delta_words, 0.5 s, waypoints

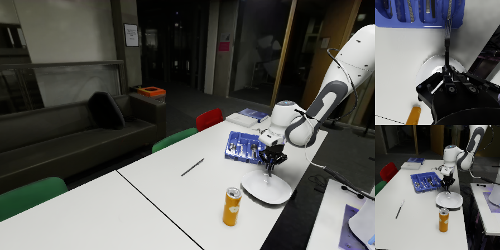R 424 548 763, 4 100 8, 96 -2 -29, 12. Camera 638, 1 40 92, 100 -3 0

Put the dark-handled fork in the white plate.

R left 23 up 2 near 98 tipnear 2 cw 1 tipleft 1 close 12
